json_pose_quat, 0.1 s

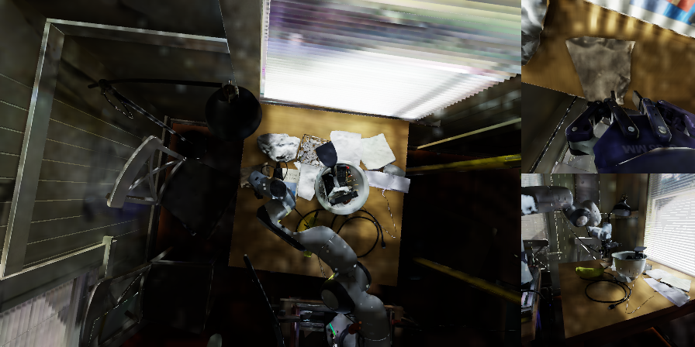R 662 484 50, 6 31 -95, -98 -18 -12, 40. Camera 622 448 1380, 8 0 -100, 6 -100 0
{"arm": {"position": [0.662, 0.484, 0.050], "rotation": [0.141, -0.764, 0.625, 0.075], "gripper": 0.040}}

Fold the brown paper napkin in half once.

{"arm": {"position": [0.659, 0.476, 0.041], "rotation": [0.147, -0.762, 0.626, 0.071], "gripper": 0.039}}
